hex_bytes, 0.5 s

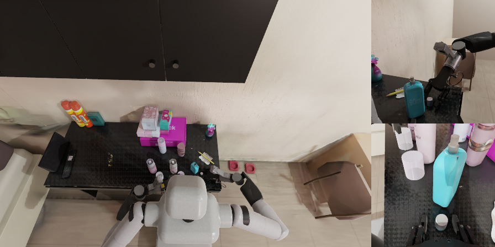R 147 1269 398, -82 51 26, 31 0 95, 43. L -12 1176 329, 91 21 35, 35 0 -94, 70. Camera 1291, 2 84 55, 100 -2 0

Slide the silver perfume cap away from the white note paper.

8037FE83B800800800718800800800800800800000
